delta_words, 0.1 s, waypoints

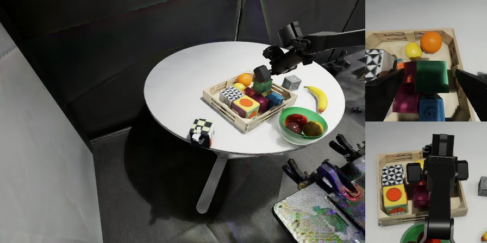R 319 447 700, -30 79 54, 88 1 48, 86. Camera 569, -5 70 71, 100 7 0

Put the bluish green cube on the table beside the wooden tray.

R right 1 down 27 near 2 ccw 1 open 1
